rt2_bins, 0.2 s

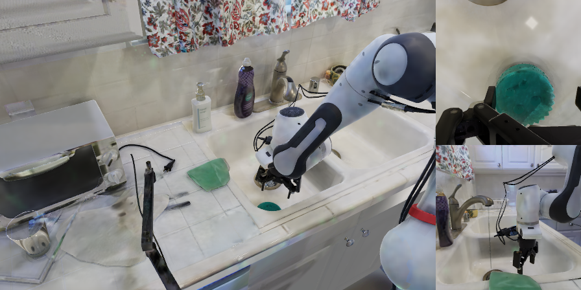R 475 194 98, -1 2 -100, -39 -92 -1, 88. Camera -280 407 957, 77 -1 -64, -1 -100 0

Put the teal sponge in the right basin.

0 129 128 111 128 128 128 0
